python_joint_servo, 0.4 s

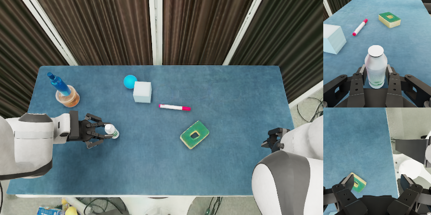R joints -1 -40 -1 -153 0 113 45, 331 -257 299, -1 2 -100, -100 4 1, 85. L joints 10 12 14 -149 -75 119 114, 408 251 81, 28 -77 -57, -94 -33 -1, 34. Camera 216 -4 877, 37 7 -93, 15 -99 -2
right.servo_j([-0.010, -0.705, -0.019, -2.674, 0.008, 1.965, 0.793])
right.gripper.move(0.085)
left.servo_j([0.170, 0.211, 0.248, -2.592, -1.308, 2.070, 1.984])
left.gripper.move(0.034)

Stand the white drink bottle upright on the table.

left.servo_j([0.174, 0.215, 0.253, -2.621, -1.314, 2.076, 2.005])
left.gripper.move(0.000)
